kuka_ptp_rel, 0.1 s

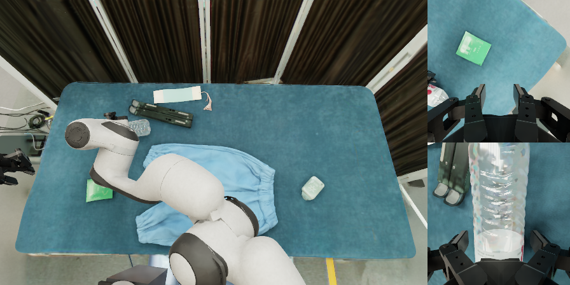R joints 35 79 38 -45 -66 130 105, 575 405 34, 42 13 -90, -86 -26 -44, 85. L joints 27 -18 12 -144 5 126 128, 328 527 254, -1 0 -100, -69 73 0, 40. Camera 250 -14 868, 36 5 -93, 13 -99 0

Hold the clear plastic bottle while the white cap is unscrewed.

L: GRIP(39.6)
